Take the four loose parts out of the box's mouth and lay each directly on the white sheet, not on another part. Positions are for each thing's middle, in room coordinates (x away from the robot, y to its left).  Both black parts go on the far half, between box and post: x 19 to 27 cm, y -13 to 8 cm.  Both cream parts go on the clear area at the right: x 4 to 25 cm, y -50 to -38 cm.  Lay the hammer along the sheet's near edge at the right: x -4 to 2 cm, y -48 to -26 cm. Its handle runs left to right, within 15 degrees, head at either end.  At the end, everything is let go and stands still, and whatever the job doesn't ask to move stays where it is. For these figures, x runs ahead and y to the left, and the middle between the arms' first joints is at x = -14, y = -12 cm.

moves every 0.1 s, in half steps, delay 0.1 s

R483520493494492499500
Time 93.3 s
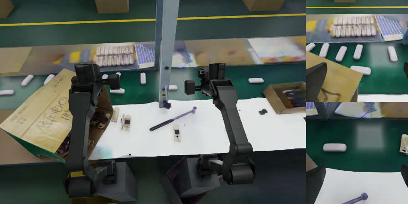C557 R556656381495567574600500507085 L441639376495552585600500506086

R441570471476474500500
R391630431453448500500
R363670381435428501500
R365678332427418500500
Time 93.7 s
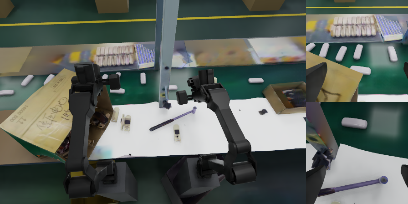C557 R541673371479581555595504530085 L441639376495552585600500506086

R392662299425420500500
R430630295431428499500
R463590326443444497500
R486550389465466498500
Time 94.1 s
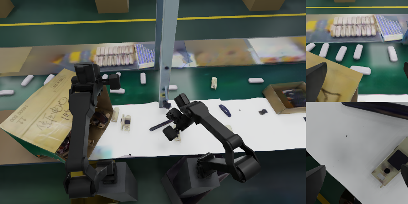C557 R522702332465594494569530566085 L441639376495552585600500506086

R497518456488486498500
R501502492
hold
hold
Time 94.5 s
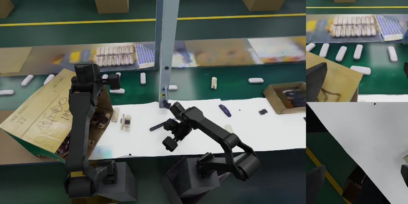C557 R522706322468593481562536570085 L441639376495552585600500506086

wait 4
R493498507
R476496524506496501500
R449492545515490504500
R417490564521484505500
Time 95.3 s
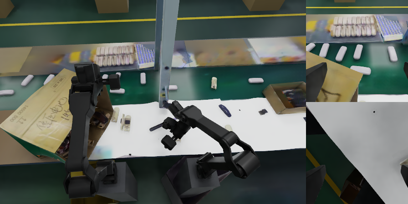C557 R517705326467593484559533574085 L441639376495552585600500506086

R386488573525480506500
R355490577528478510500
R327494569531476513500
R302500553534476519500
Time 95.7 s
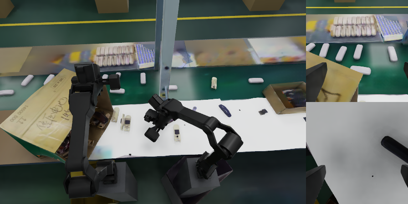C557 R489704341463593497545521587085 L441639376495552585600500506086

R288506529532476521500
R283512501528476524500
R287516474524478524500
R306520453522480525500
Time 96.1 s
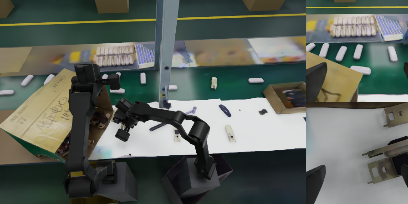C557 R447707343449585508527507596085 L441639376495552585600500506086

R332522443518484523500
R365520441513486520500
R400518450509490515500
R442512469504494510500
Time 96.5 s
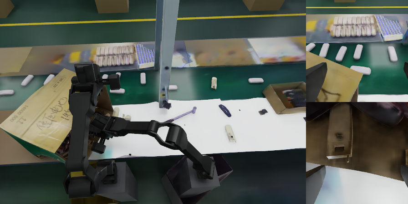C557 R421712332438577510516501599085 L441639376495552585600500506086

R478506487
R498502498
hold
hold
